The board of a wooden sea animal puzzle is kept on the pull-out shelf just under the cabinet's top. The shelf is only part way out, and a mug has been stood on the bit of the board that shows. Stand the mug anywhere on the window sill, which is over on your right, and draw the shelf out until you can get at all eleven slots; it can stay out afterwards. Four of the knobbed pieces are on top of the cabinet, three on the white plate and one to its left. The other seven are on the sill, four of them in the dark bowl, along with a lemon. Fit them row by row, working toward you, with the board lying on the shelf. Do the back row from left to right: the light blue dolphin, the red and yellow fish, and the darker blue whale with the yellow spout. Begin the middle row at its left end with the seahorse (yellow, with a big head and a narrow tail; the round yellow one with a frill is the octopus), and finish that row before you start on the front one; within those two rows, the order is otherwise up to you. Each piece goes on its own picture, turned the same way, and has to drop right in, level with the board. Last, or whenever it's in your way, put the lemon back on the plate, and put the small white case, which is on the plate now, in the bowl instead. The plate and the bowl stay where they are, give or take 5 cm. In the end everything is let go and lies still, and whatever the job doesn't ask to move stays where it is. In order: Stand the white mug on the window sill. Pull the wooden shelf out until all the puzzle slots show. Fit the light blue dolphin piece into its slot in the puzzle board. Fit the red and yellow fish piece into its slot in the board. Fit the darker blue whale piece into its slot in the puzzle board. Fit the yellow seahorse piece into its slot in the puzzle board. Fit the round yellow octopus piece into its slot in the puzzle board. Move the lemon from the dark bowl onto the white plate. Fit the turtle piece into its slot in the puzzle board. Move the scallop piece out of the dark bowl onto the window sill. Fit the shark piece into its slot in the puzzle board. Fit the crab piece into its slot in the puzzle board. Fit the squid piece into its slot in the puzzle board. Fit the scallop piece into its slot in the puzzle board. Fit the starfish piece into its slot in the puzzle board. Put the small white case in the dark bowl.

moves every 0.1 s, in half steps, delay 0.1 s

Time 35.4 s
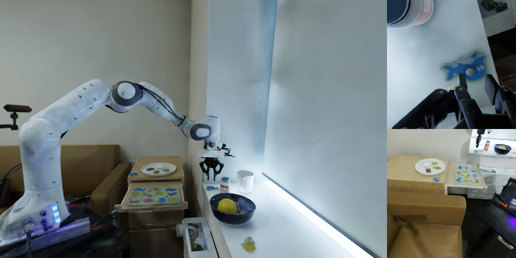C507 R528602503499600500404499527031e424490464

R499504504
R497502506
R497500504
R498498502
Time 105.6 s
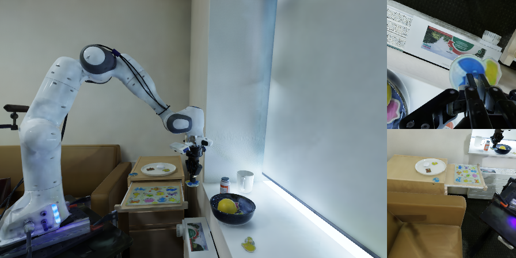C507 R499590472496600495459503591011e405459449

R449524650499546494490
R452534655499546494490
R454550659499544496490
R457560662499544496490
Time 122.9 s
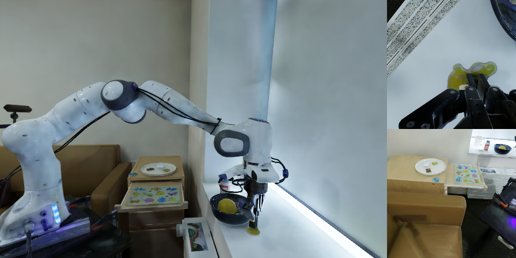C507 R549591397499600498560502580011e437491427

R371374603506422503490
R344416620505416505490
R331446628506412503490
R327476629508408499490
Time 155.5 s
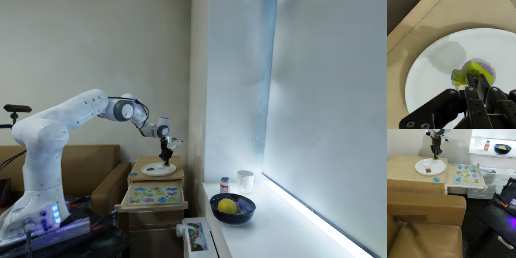C507 R454609595500600510434508425011e403501489

R490494380490624513490
R488504385488626511490
R487506391488626511490
R488506397489626509490
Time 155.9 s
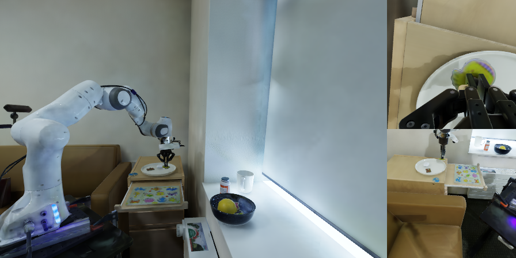C507 R454608581497600506403499478011e401489485

R489506402489626507490
R491506406489626507490
R491506408487626506490
R492508410487626504490
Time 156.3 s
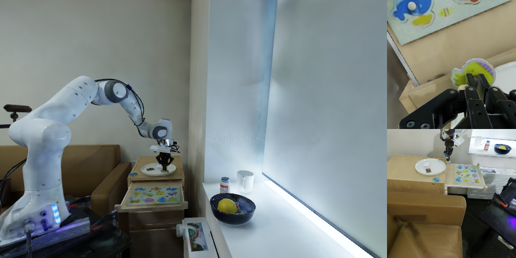C507 R453611566495600503412494547011e397483483

R494508412487626504490
R492510414486626502490
R492510414486626502490
R492512412484626502490
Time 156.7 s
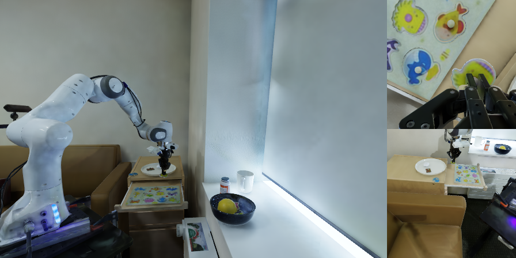C507 R453614556493600500450496587011e394480483

R492512412484624502490
R493514408484624500490
R493516408484624498490
R493520404482622498490
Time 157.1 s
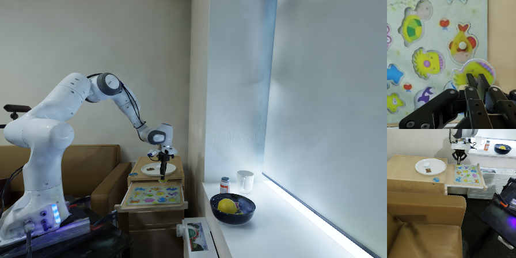C507 R453618541490599497518505598011e390478483

R491524402482618498490
R493530420486596498490
R494534441488574496490
R496530467492546497490
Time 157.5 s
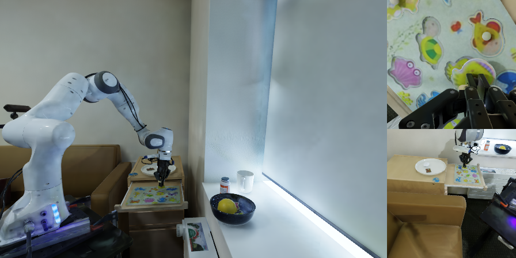C507 R452623528488599495564512576011e389477484

R500526486496526497490
R502522498497514495490
R504520503499508496490
R503516505498506498490
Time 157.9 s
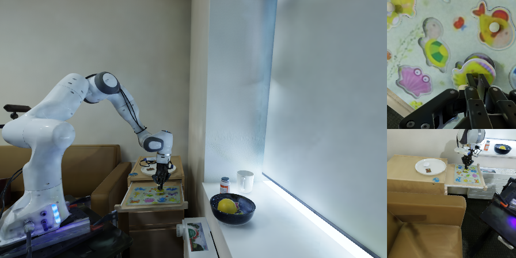C507 R452625526488599494570513570011e389478484

R503514505
R503510505
R503510506
R505508509
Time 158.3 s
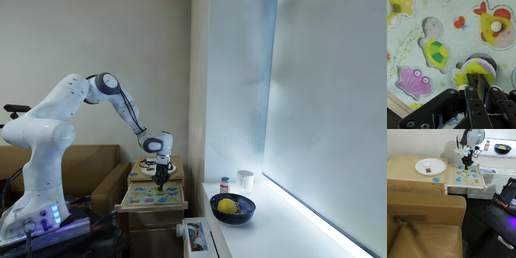C507 R452627526488599494571513569011e389479485

R505508509
R505508509
R505508509
R505506509
R505506507
R503504506
hold
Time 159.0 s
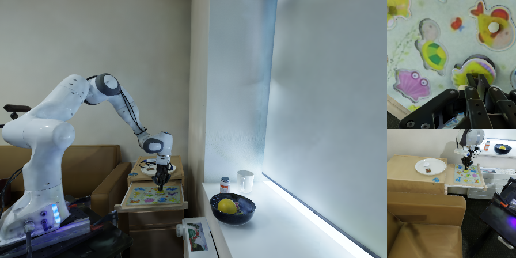C507 R452627526488599494572512568011e389480485

hold
hold
R500498498
R501498496
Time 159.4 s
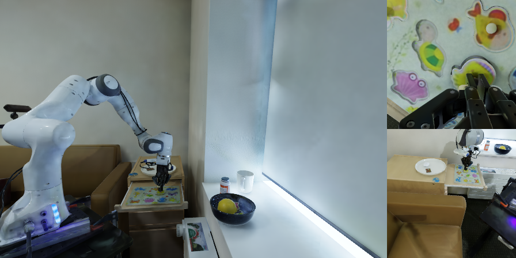C507 R452628527489599494572512568011e389480486

R501498496
R501498496
R501498496
hold
hold
hold
hold
R496498497
R496498497
hold
R496498497
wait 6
R498496502
R495494503
R495496503
R495498503
hold
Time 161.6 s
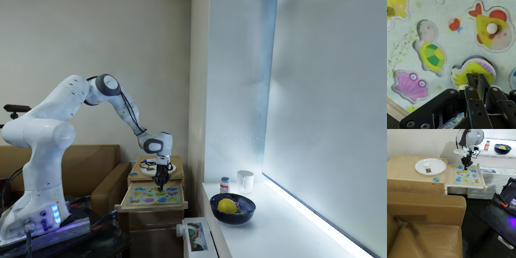C507 R452628527489599494572512568011e388480486

R498500500
R498502500
hold
R498504502
R500504502
R500504502
R500506502
R500506502
R500506502
R500508502
R500508502
R500508502
R502508500
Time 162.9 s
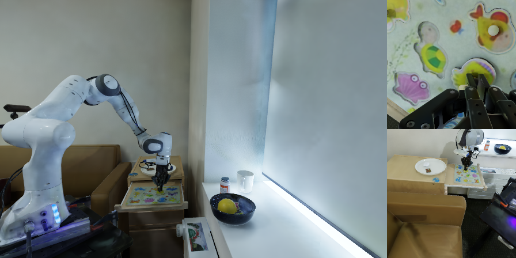C507 R451628527488599494572513568011e388480486

R504508501
R506506501
R506506501
R506504503
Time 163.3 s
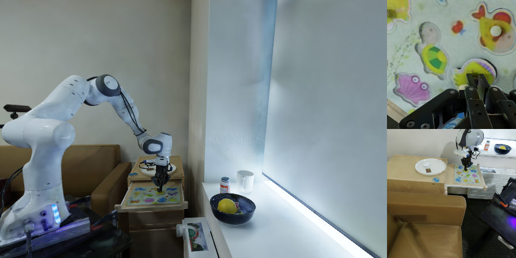C507 R451629526488599494572513568011e388481486

R505504505
R503504505
R503504505
R503506505
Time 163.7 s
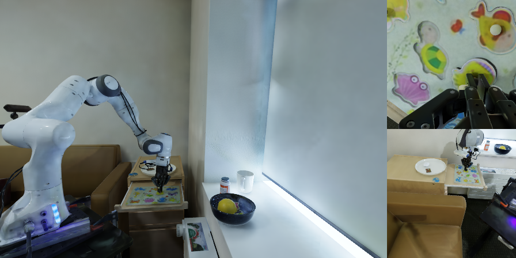C507 R451629526488599494572513568011e389481486

R503506505
R503508505
R502508502
R502508502
R502508502
R502508502
R502508502
R502506500
hold
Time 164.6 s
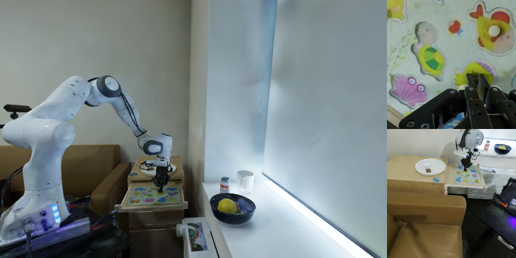C507 R451630527488599494572512568011e389482486

hold
hold
R500500498500500500516
R500500498500500500516
R500500498500500500516
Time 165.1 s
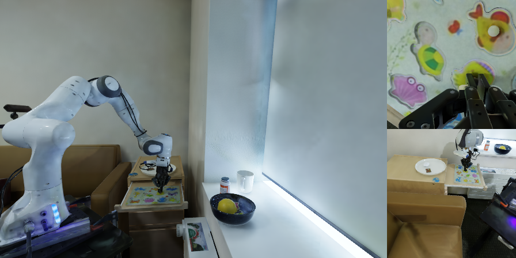C507 R452630527488599494572512568015e389482487

R500498500500500500508
R500496502
R498496502
R498496500
R498496500
R498496500
R498496500
R498496500
R500476502
R504454503
R525428477500496500507
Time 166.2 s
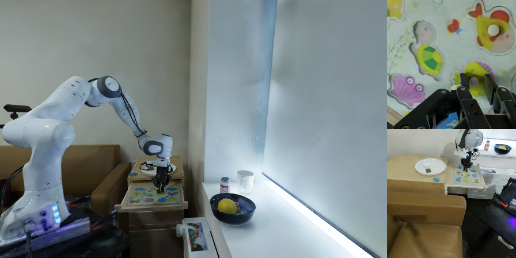C507 R452630527489599494572512568027e389482486

R546404448500492500507
R567396410500486500516
R575394383500482502511
R579400368501478504520
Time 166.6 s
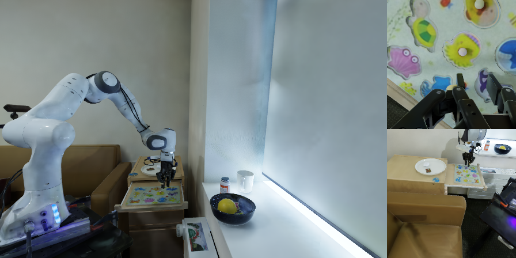C507 R462620523492600496569508571040e390477482

R577404363501476504512
R575410365501474504524
R573412369502474502516
R572414373502472502527
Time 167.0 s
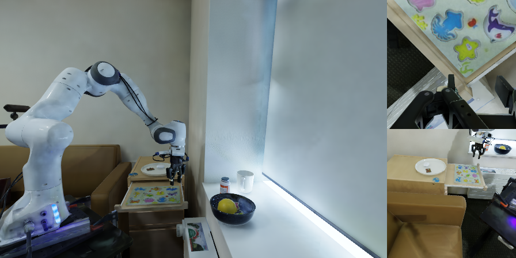C507 R481606502495600497560506580063e396468471

R574416375502470502520
R576418375502470502517
R578418377502470502508
R583418380502470502505
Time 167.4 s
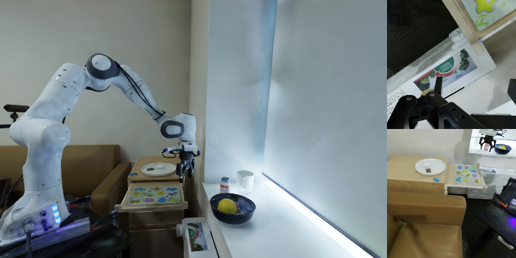C507 R493597485497600498549504587086e401464463

R587420381502470502500
R591424381500470502500
R593430380500470500500
R598440378498472500500
